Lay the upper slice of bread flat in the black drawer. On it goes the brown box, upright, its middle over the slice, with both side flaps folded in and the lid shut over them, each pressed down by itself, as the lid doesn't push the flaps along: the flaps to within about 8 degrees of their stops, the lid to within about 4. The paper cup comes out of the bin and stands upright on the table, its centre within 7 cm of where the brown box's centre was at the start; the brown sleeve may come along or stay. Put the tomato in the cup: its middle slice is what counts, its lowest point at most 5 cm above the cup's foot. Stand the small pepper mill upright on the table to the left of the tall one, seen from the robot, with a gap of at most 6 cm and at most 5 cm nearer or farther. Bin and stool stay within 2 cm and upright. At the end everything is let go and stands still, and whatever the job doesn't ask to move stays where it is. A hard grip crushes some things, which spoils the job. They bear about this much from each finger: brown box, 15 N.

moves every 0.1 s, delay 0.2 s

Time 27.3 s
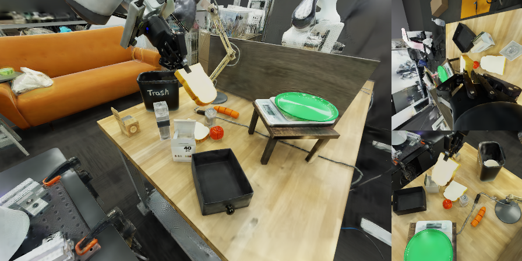C540 R495545367554569451449573546014e401442311

R526499428498539497490
R526501433497538497490
R522512443496534496490
R519522452496530496490
R514538463496525496490
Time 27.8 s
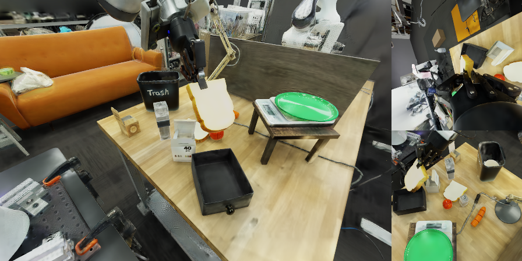C540 R506548339527570434474572565014e407445314

R511549472495521496490
R509553483496515496490
R509553491497511496490
R506535499497507497490
R505517504498505497490
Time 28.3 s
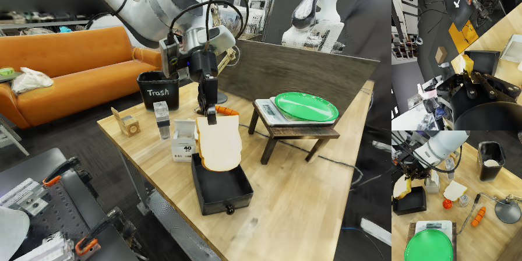C540 R510566325511568427490574567014e413453324

R504501508499503497490
R503494509500502497490
R501492509501502497490
R500492507501502498490
R499493505
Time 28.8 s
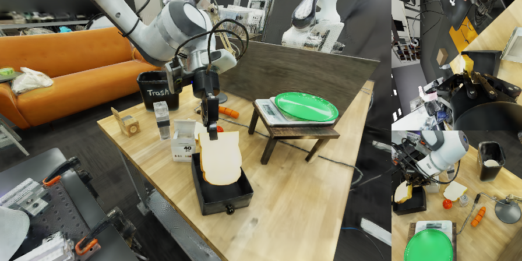C540 R511572325511566426492575566013e416459329

R498494502
R497494499
R496495497
R497497498
R498499498
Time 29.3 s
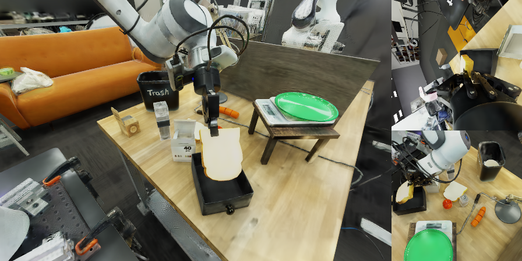C540 R512571327511567426494574567013e415459329

hold
hold
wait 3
R500521495504498501490
R501541491508496502490
R502552489510494502490
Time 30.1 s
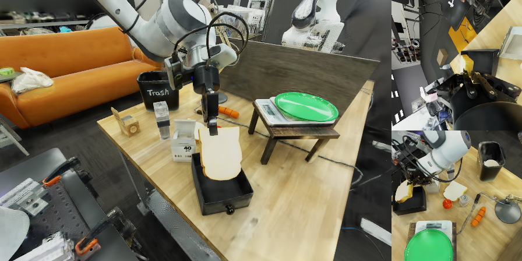C540 R511570326510567426494575566013e415459330

R503554488510494502490
R503545491507495502490
R503535495505496502490
R503526499505497502490
R503522501506497502490
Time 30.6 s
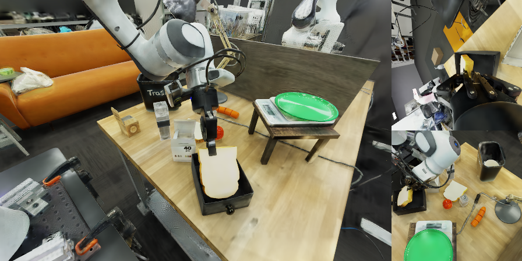C540 R511585321512571431492570571013e417461331

R502519503512497503514
R502518504517498503511
R501518506522498504526
R498517508525498505519
R496510508520498505515
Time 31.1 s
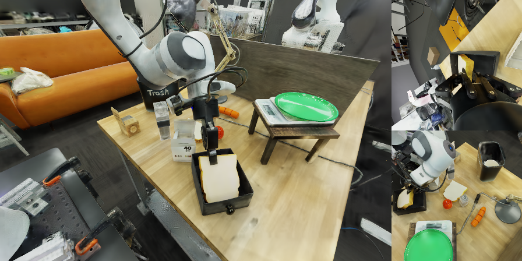C540 R513592320512578438491563577025e420461330

R495503508515498504509
R495487514511497503500
R496476521509497502500
R496469521511497502500
R495465516514497503500
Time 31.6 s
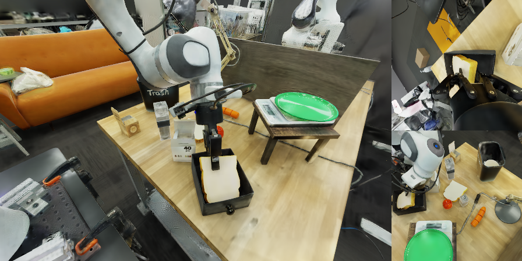C540 R513593322510586449490551585040e422457324

R494461505523497505500
R494458495533498507500
R495455488542498507500
R496451485547498506500
R494460491536497503500
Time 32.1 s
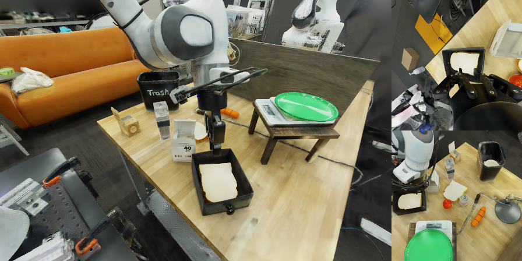C540 R514582324505596472488529595040e421448311

R493471499523496500500
R492483508512496498500
R493494514507496497500
R496499512504497497500
R500499507503497497500
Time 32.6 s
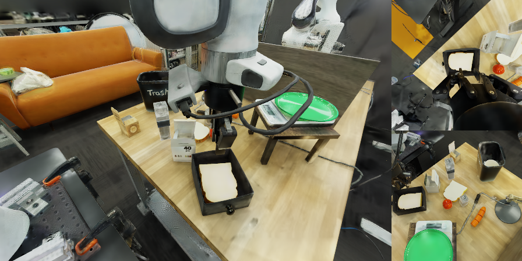C540 R513573320500600501488499599040e420439292

R501497502502498497500
R502496498
R502496498
R500496498
R500498500
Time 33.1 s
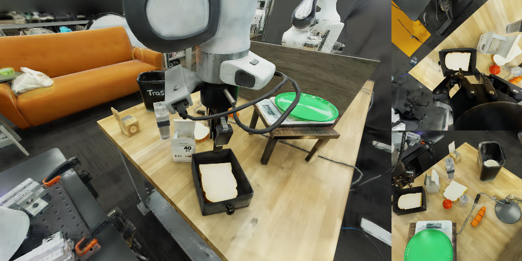C540 R513573322503600503486498599040e419439291

hold
hold
hold
hold
hold
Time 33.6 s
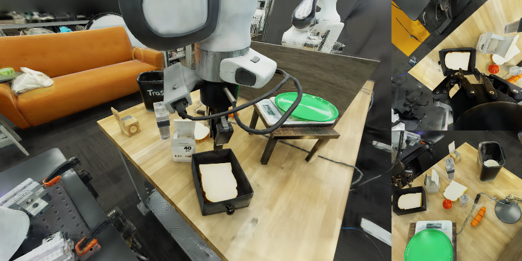C540 R513572322503600504485497599040e418438290

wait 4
R478496516499495503500
R455492534498489504500
R428487554498484507500
R410481567499481509500
R406480566500481509500
R410481559500482509500
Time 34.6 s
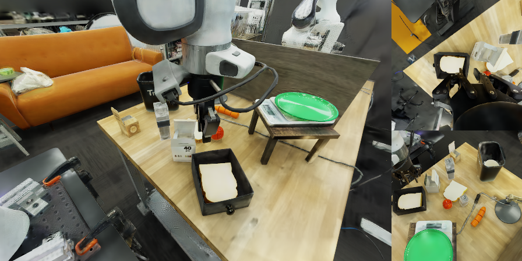C540 R499572335499600500471499596040e415437289

R415487552500483509500
R419491548499483508500
R420497549498483508500
R420501551498483509500
R420510552498484510500
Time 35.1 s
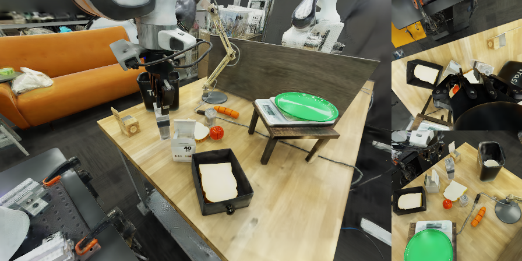C540 R469568357491600498448497585040e408435287

R423517552498484510500
R429528552497484509500
R434536552497484509500
R446536546497486508500
R457534541497489506500
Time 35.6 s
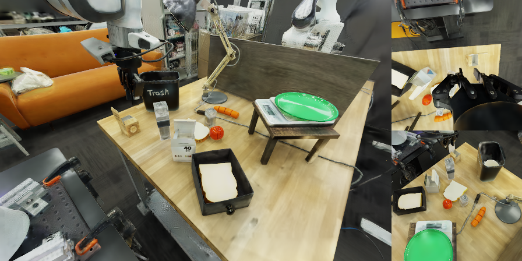C540 R439573375483598494431493572040e405437295

R476524529498493504500
R489514520500497503500
R497506513501499503500
R500501509
R500500508
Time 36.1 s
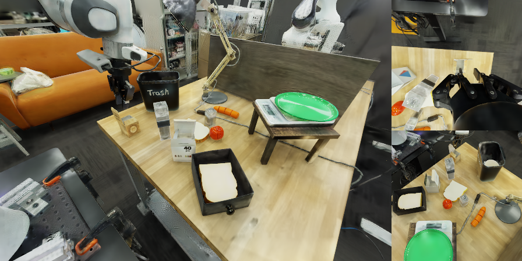C540 R429582384481598489424492565040e404441307

R500500506
R501501505
R501502503
R501502501
hold
